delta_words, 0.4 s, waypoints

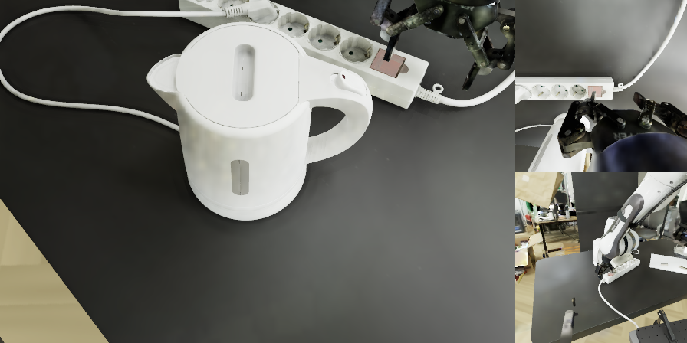R 193 486 367, -4 99 -15, 89 -3 -46, 89. Camera 539, 0 90 44, 100 0 0

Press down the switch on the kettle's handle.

R left 27 up 136 near 40 tipaway 1 ccw 13 tipleft 1
